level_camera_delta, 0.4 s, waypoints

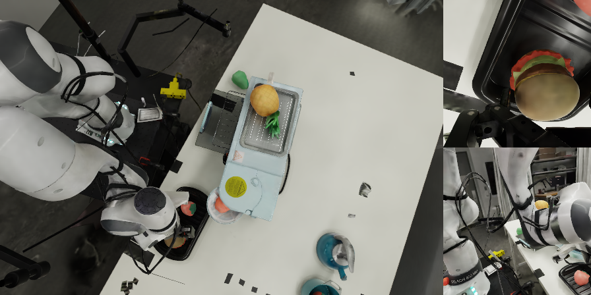R -166 895 -109, 0 94 -35, 100 -1 -3, 86. Camera 947, 0 97 23, 100 0 0

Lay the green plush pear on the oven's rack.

R504435569500499501499
